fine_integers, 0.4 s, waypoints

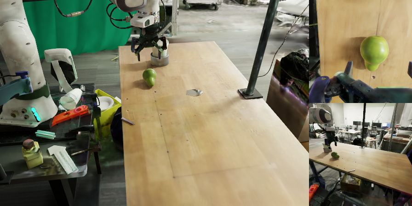R 472 139 111, 0 0 -100, 99 13 0, 85. Camera 403 -874 612, 7 81 -59, 100 -9 0
47176,13904,11115,20728,23560,22,8500

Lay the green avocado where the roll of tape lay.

47176,14244,2749,21134,23232,-78,8500
